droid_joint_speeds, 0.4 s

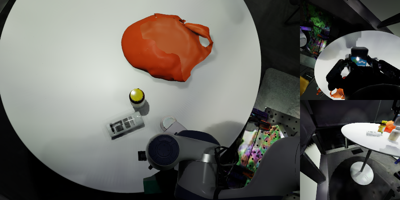R joints 6 -9 10 -139 4 129 81, 447 129 136, -1 -3 -100, 92 40 -2, 60. Camera 451 212 1494, 7 -17 -98, -94 -35 0

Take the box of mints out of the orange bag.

[-0.01, 0.22, 0.03, -0.09, -0.05, 0.30, 0.35, 0.78]
